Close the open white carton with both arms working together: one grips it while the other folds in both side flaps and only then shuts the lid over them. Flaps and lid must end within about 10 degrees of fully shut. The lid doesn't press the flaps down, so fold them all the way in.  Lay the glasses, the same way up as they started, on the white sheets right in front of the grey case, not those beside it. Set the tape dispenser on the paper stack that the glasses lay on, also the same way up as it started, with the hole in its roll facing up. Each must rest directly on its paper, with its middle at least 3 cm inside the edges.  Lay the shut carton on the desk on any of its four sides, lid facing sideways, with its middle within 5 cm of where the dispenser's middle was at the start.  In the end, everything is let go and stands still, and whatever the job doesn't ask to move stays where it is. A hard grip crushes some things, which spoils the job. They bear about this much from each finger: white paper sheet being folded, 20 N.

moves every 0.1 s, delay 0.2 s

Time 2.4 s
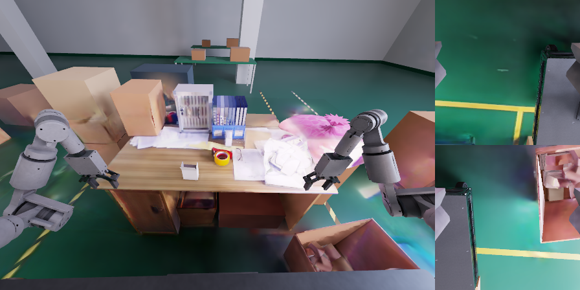C539 R618649352499600498600501503075e653613313 L380646351501600501600499503075e353615310 E500541

B517488499
B518488499
B518489498
B518489499
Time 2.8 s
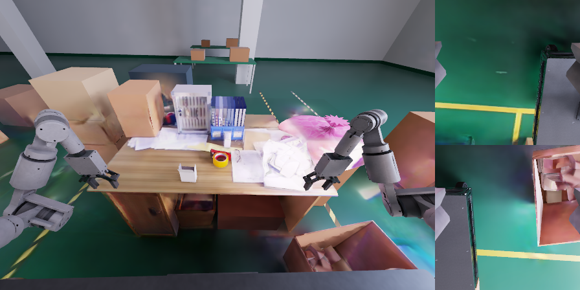C540 R619647351499600498600501503075e654612313 L381645350501600501600499503075e353613310 E500541

B517489499
B517489499
B517489499
B517489499
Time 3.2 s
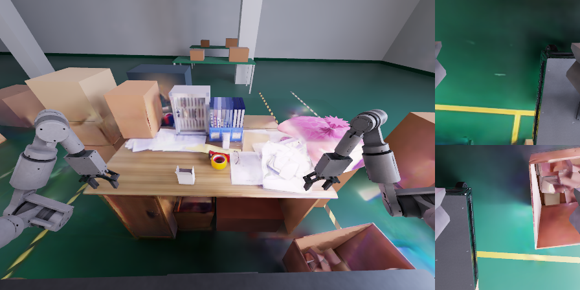C540 R618651349499600498600501503075e653615310 L381649348501600501600499503075e353617308 E500541

B517488499
B517488499
B518488499
B518489498
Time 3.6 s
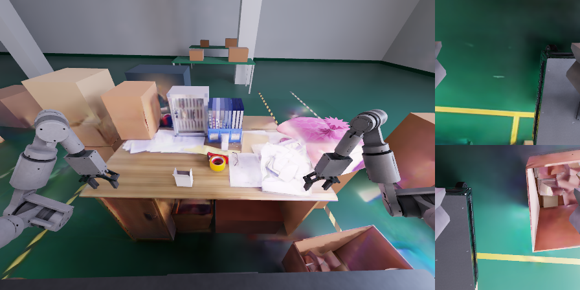C540 R619647353499600498600501505075e655612315 L381645349501600501600499504075e355613308 E500541

B518489499
B518489499
B517489499
B517489499
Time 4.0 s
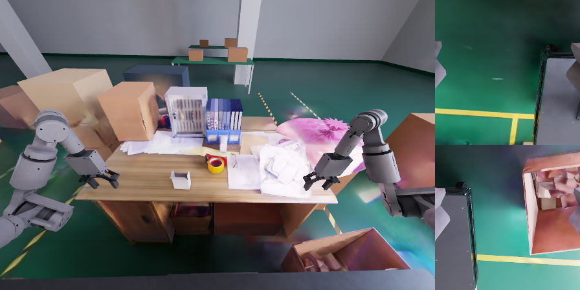C540 R616648351499600498600501503075e651612313 L378646349501600501600499503075e351614309 E500541

B517488499
B517488499
B517488499
B518489499
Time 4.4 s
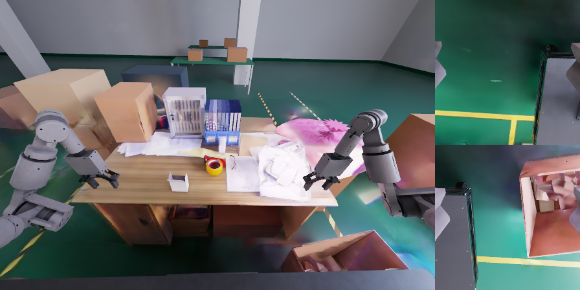C539 R616649354499600498600501505075e652613316 L379646349501600501600499504075e352615308 E500541

B518489499
B518489499
B517489499
B517489499
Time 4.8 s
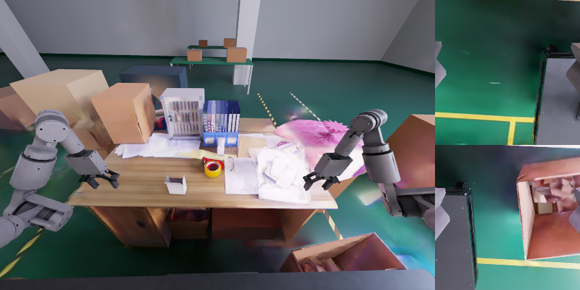C540 R617650351499600498600501504075e652614313 L379648349501600501600499504075e352616308 E500541

B517489499
B517489498
B518488498
B518488499
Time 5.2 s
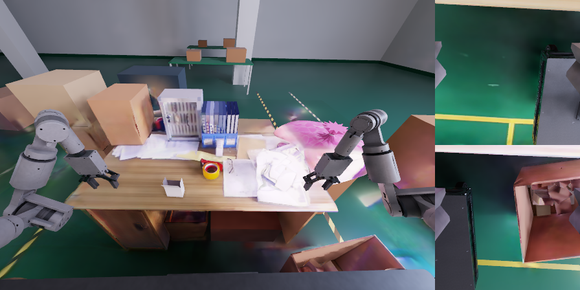C540 R617649351499600498600501504075e652613313 L379646348501600501600499504075e352615308 E500541

B518488499
B518488499
B517489499
B517489499
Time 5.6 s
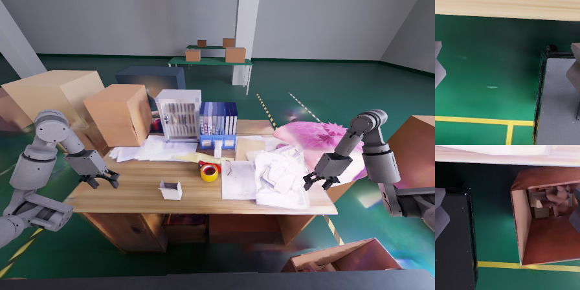C540 R615649351499600498600501504075e651613313 L378647348501600501600499504075e351615307 E500541

B517489499
B517489499
B517489499
B518489499
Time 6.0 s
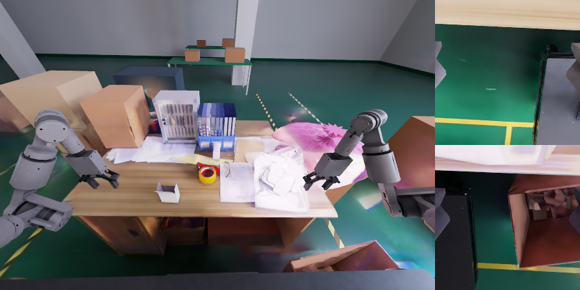C540 R617651351499600498600501504075e653615313 L380648347501600501600499504075e353617306 E500541

B518489499
B518488499
B517488499
B517488499
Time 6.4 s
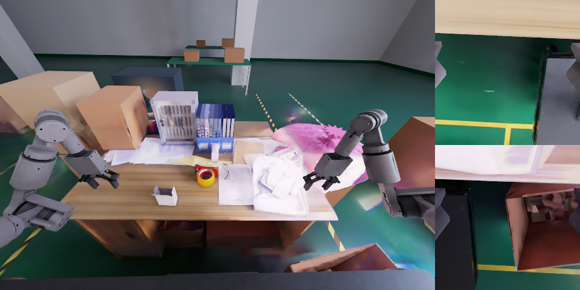C540 R615651350499600498600501504075e651615312 L377648347501600501600499504075e351617306 E500541

B517489499
B517489499
B517489499
B518489499
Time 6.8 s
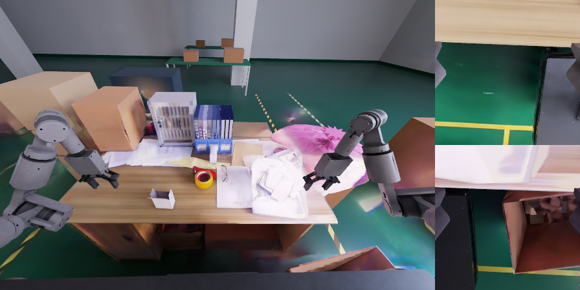C539 R618649351499600498600501504075e653613313 L380646348501600501600499504075e353615307 E500541

B518489499
B518489499
B518488499
B517488499
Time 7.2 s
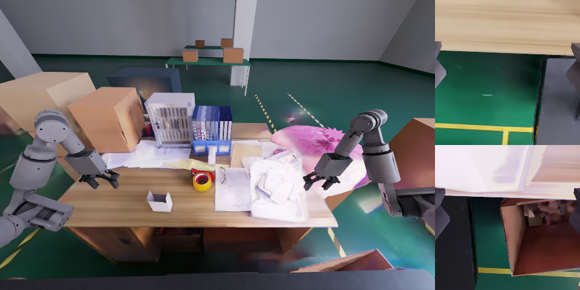C539 R617649352499600498600501505075e653613315 L380646347501600501600499505075e353615307 E500541

B517488499
B517489499
B517489499
B517489498
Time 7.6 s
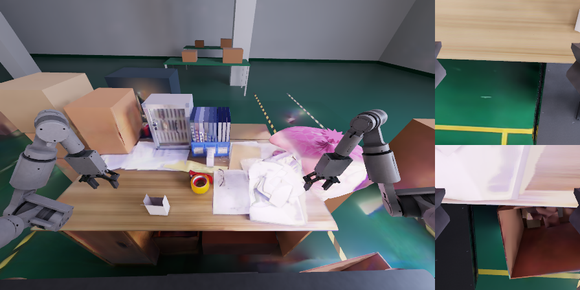C539 R616647351499600498600501504075e651611313 L378645349501600501600499503075e351613309 E500541

B517489499
B518489499
B518489499
B518489499
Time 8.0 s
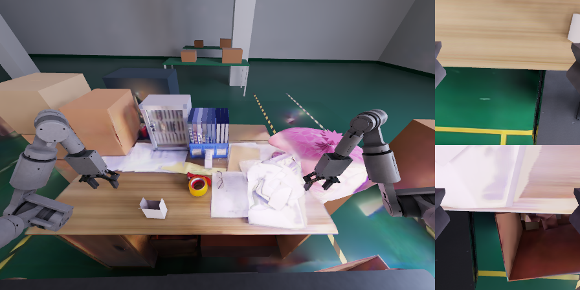C539 R617652351499600498600501504075e652616313 L379649349501600501600499503075e352618309 E500541

B518488499
B517488499
B517488499
B517488499
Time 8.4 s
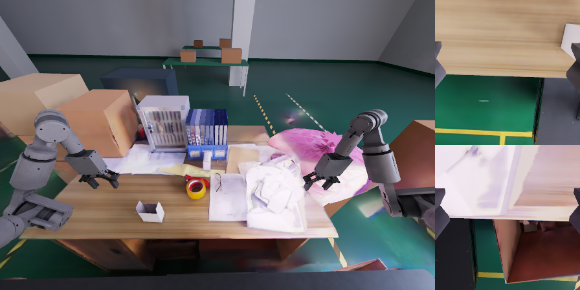C540 R617653349499600498600501504075e653617311 L380650346501600501600499503075e353619306 E500541

B517489499
B517489499
B518489499
B518489499
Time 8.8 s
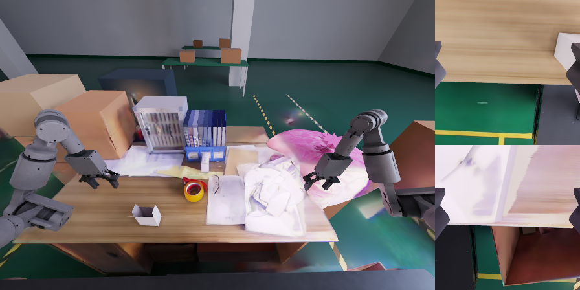C540 R619652352499600498600501504075e655617314 L381650349501600501600499504075e354618309 E500541

B518489499
B518489499
B517489498
B517488499
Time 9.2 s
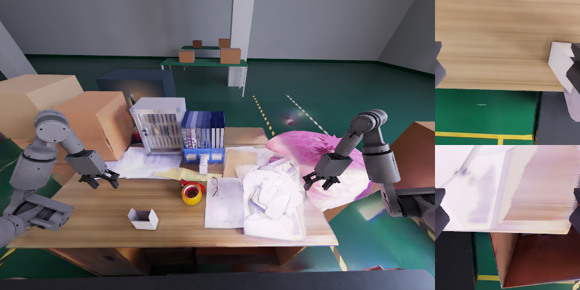C539 R619650352499600498600501505075e654614314 L381647348501600501600499504075e354616307 E500541

B517488499
B517488499
B517489499
B518489499
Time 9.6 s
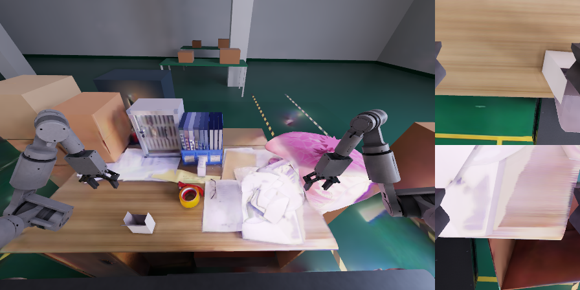C540 R617650350499600498600501504075e652614312 L379648348501600501600499504075e352616307 E500541

B518489499
B518489499
B518488499
B517488498
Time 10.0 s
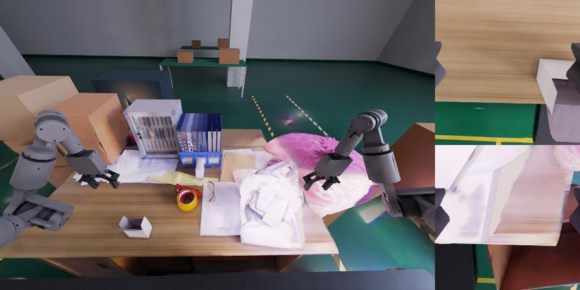C540 R617651352499600498600501503075e652615314 L379649353501600501600499502075e351617312 E500541

B517489499
B517489499
B517489499
B517489499
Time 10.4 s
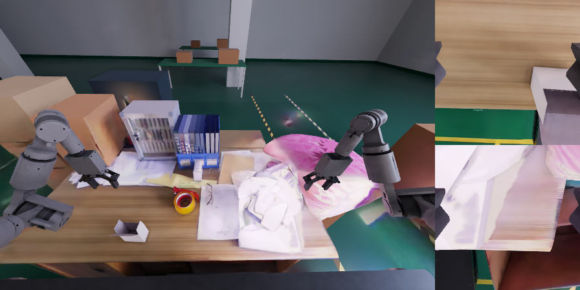C540 R618651350499600498600501504075e654615312 L381648349501600501600499503075e353617309 E500541

B518489499
B518489499
B518489499
B517488499
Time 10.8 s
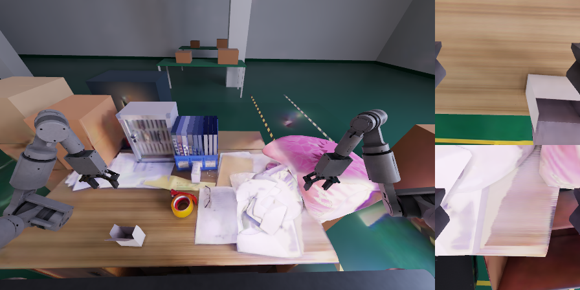C539 R617648352499600498600501504075e652612314 L379646349501600501600499504075e352614308 E500541

B517488499
B513491499
B509494499
B505496499
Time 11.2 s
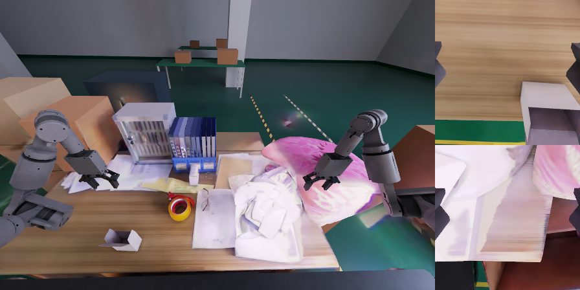C539 R616646356499600498600501505075e651610317 L378644352501600501600499504075e351612310 E500541

hold
hold
hold
hold
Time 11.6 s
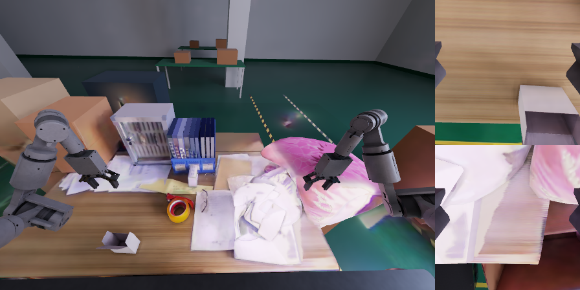C540 R619650348499600498600501505075e654614310 L381647344501600501600499504075e355616304 E500541

L506503502e503501501
L522510508499499499500e511502505
L543519515499497498500e523503510
L563527521499497499500e534504513
L579534523499497500500e544503516
L591539523502496501500e551502516
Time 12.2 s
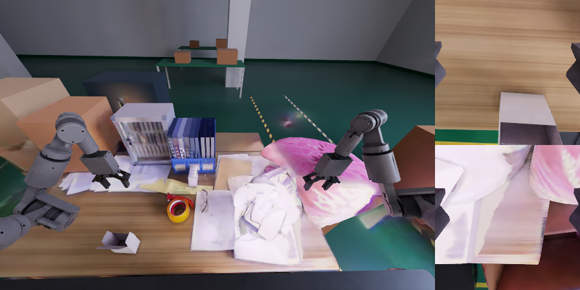C540 R619650348499600498600501505075e654614310 L397655350502600500600498507075e364617307 E500541

L597540522504497501500e557500514
L600540520507499502500e561497513
L598537518510499503500e562494510
L593532515512500503500e561492506
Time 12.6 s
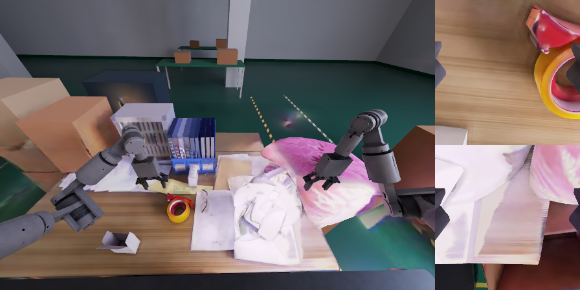C540 R619650348499600498600501504075e654614310 L437672361500600505599500513075e386617314 E500541

L585524514514502502500e558490502
L575516513515503501500e550490499
L562510511513503500500e542490498
L546505508510503500500e531492497
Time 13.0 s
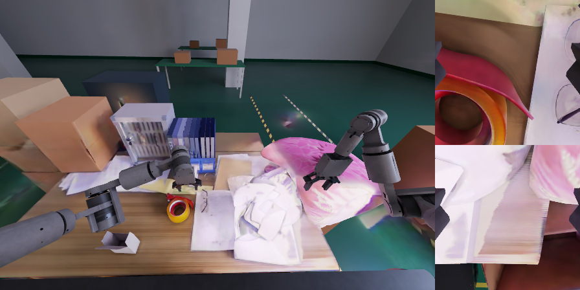C540 R619650348499600498600501504075e654614310 L472684368496597525599501512075e408614316 E500541

L527502505506502500500e519495498
L511500502e507498499
L502500501
hold
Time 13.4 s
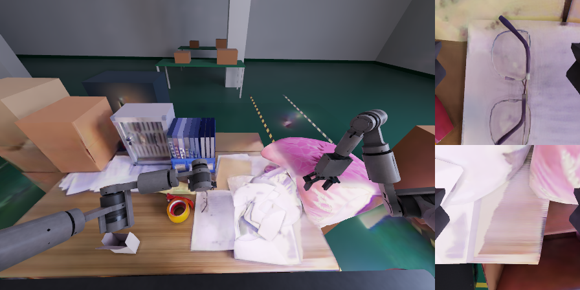C540 R619650348499600498600501504075e654614310 L485685370497594534600500509075e418611315 E500541

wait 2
L501510502e500501499
L502533504e503503496
L501549506e504504494
L499541505e504504495
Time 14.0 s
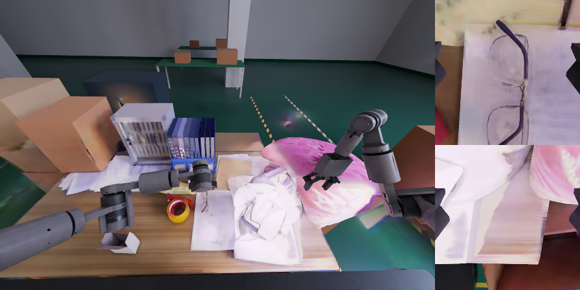C540 R619650348499600498600501504075e654614310 L486688372497594534600500509075e419612315 E500541

L499518503e502502498
L500503500
hold
hold
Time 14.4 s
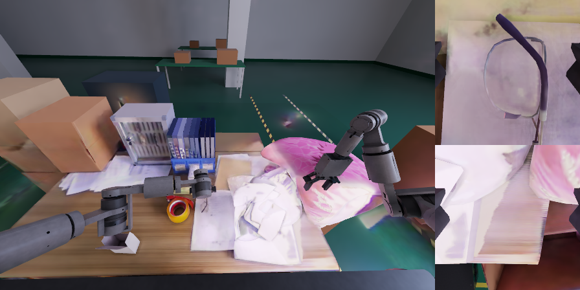C540 R619650348499600498600501504075e654614310 L485701374496594534599501510075e420613314 E500541

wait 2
L501500499500500500486
L501501499500500500486
L502501499500500500490
L501501499
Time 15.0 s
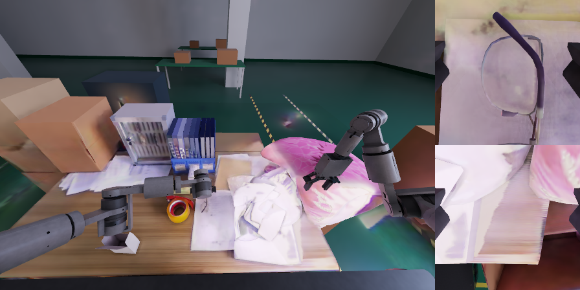C540 R619650348499600498600501504075e654614310 L485701374496594534600500510059e420613314 E500541

L501501498
L502501498e499494506
L502501498e499493507
hold
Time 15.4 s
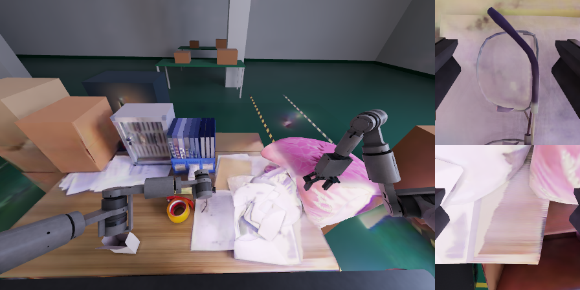C540 R619650348499600498600501504075e654614310 L486702373496594534600500510059e420613314 E500541

L500501499
L501502499
L500502500
L500502500
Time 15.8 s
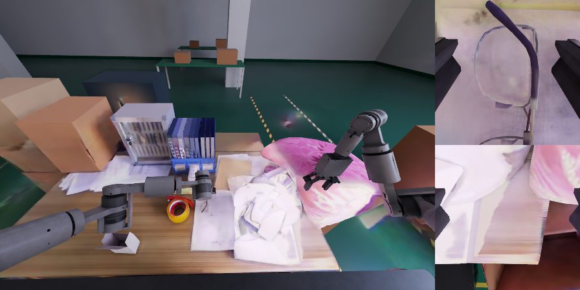C540 R619650348499600498600501504075e654614310 L486702372496594534600500510059e420611315 E500541

L500503500e500495505
L501502500e500494506
L500502500
L500500500
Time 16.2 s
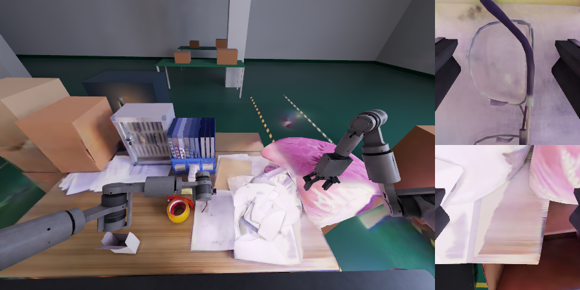C540 R619650348499600498600501504075e654614310 L487703372497594534600500509059e420610316 E500541

L500500500
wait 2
L500497500
L500494500
L500496500500500500495
L500499500500500500495
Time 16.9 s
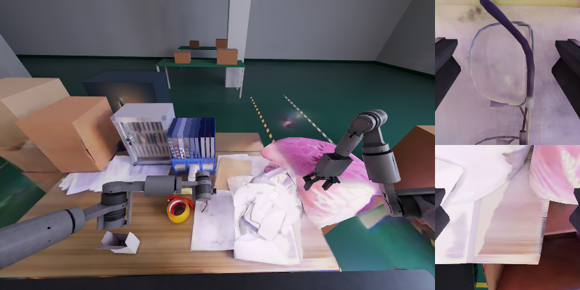C540 R619650348499600498600501504075e654614310 L486702372496594534600501509059e420610316 E500541

L500500500500500500495
L500500500500500500494
L500500500500500500494
L500500501500500500494
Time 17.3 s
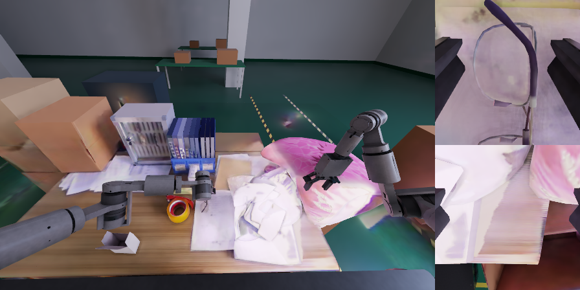C540 R619650348499600498600501504075e654614310 L486702372496594534600501509053e420609316 E500541

L500500500500500500494
L500500500500500500494
L500500500500500500494
L500500500500500500494
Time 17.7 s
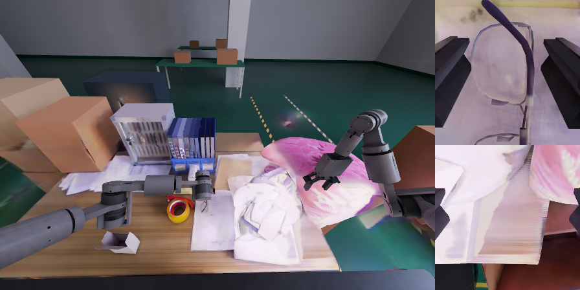C540 R619650348499600498600501504075e654614310 L487702372497594534600500509043e420609317 E500541

L500500500500500500495
L500500500500500500494
L500500500500500500494
L500500500500500500495
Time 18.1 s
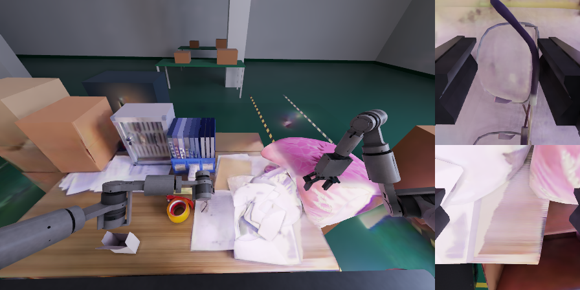C540 R619650348499600498600501504075e654614310 L487701372497594534600500509038e420609317 E500541

L500500500500500500495
L500481500500500500507
L500462500
L497455500
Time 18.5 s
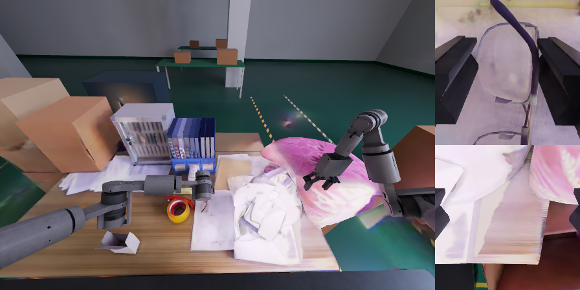C540 R619650348499600498600501504075e654614310 L486699372496594534600501510038e419608318 E500541

L493455499
L482458496499499500500e480485517
L474461492498498500500e474488516
L467463490
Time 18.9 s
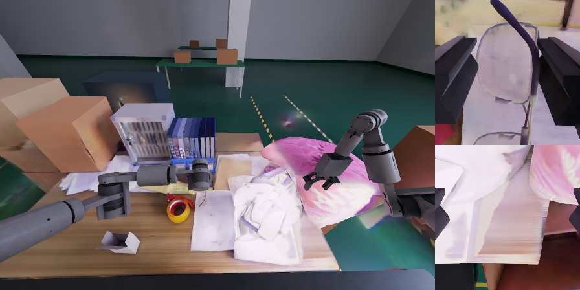C540 R619650348499600498600501504075e654614310 L484683371496594534600500510038e415604322 E500541

L465464488498498500500
L463464488498497499500
L464464487498498499500
L463464487498498500500
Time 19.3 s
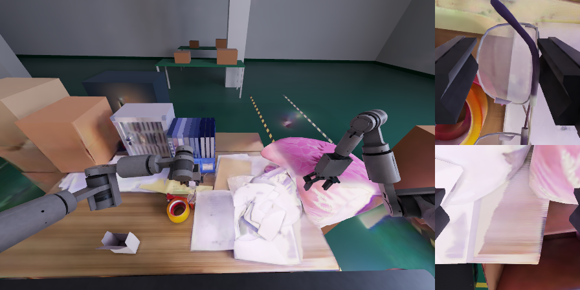C540 R619650348499600498600501504075e654614310 L469665365496595530599500513038e402600327 E500541

L463464488498498500500
L479479494
L495495499
hold
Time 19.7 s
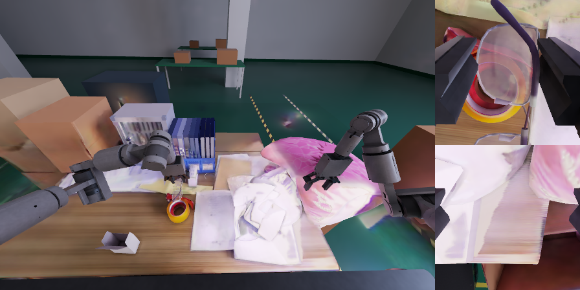C540 R619650348499600498600501505075e654614310 L457653360496596528599500515038e393598329 E500541

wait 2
L498503504e498501499
L495512514498498498500e490505497
L488524528496497496500e481509494
L475535544496496495500e471513490
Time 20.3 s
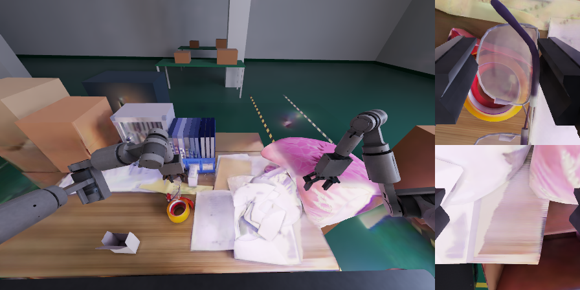C540 R619650348499600498600501505075e654614310 L456654362497596527599499516038e389599328 E500541

L459545556498495495500e464515487
L439551563500495496500e459514484
L418555566502495498500e457513481
L400555562503495501500e458511479
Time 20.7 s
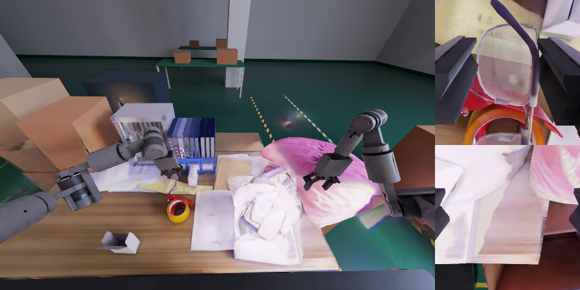C540 R619650348499600498600501504075e654614310 L443669381502597524598493520038e379603324 E500541

L387551553505495504500e461509479
L384544541505496505500e464507479
L392535527504497506500e469504481
L413524516504498506500e476502485
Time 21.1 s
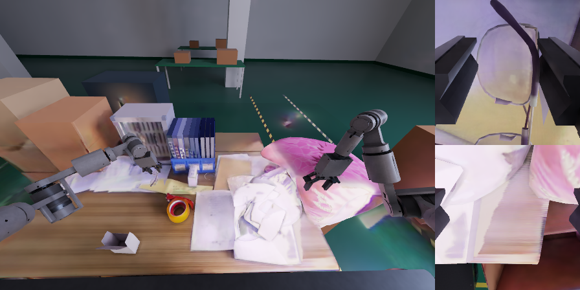C540 R619650348499600498600501505075e654614310 L393693406497595530597495525038e361608315 E500541

L447514507503499504500e486501490
L480505502e495501496
L497501500
hold
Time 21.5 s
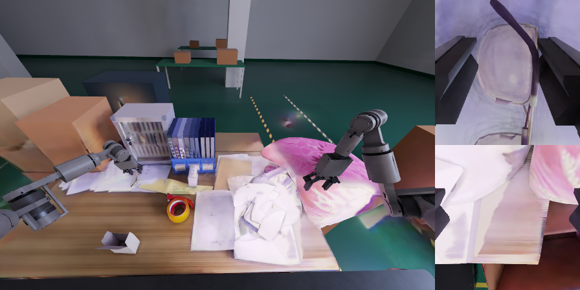C540 R619650348499600498600501505075e654614310 L367700410490594533596501528038e353609310 E500541

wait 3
L500501500
L500502500
hold
L500502500
L500503500
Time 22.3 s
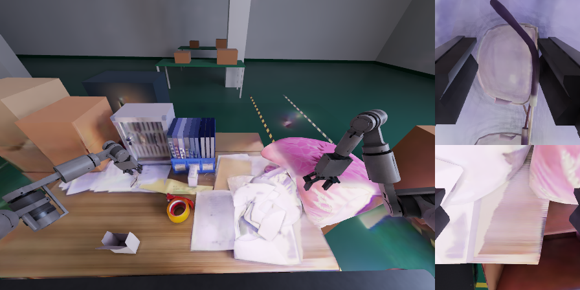C540 R619650348499600498600501505075e654614310 L368700410490594533596500527038e353609310 E500541

hold
L500502500
L500502500
hold
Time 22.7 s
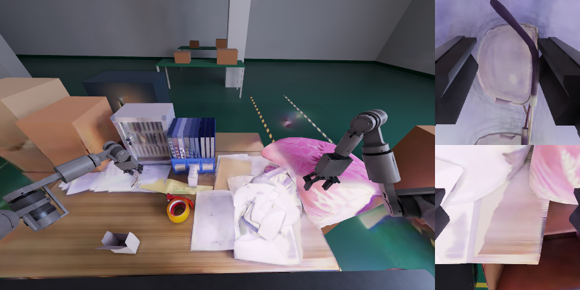C540 R619650348499600498600501505075e654614310 L368701410491594533596500527038e354609309 E500541

L501502500
L500503500
hold
L500501500
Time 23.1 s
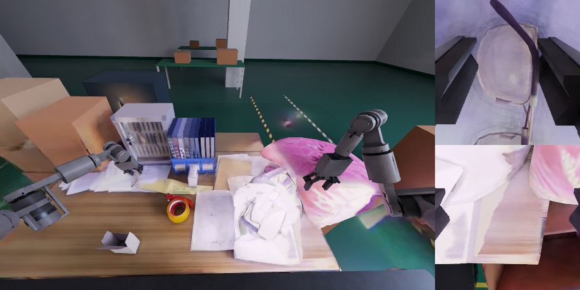C540 R619650348499600498600501505075e654614310 L369701410491594533596500527038e354609309 E500541

L500502500
L500502500
hold
hold
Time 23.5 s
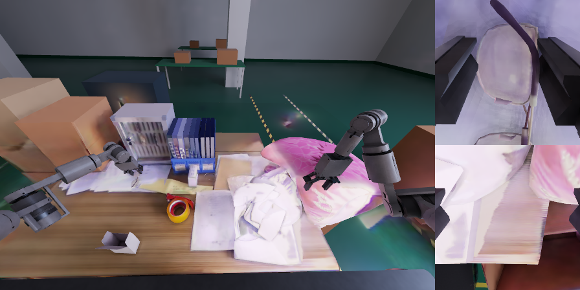C540 R619650348499600498600501505075e654614310 L368702410491594533596500527038e354609309 E500541

L500499500
L500498499
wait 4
L500500500500500500519
L500500500500500500519
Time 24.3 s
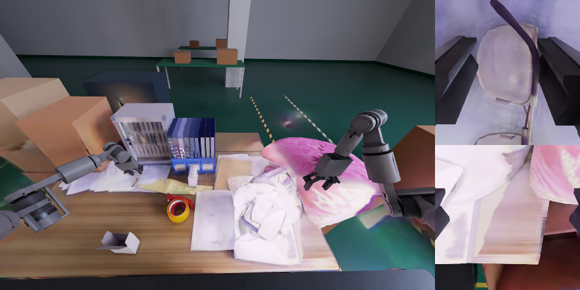C540 R619650348499600498600501505075e654614310 L368702410491594534596500527038e354609309 E500541

L500500500500500500514
hold
hold
hold
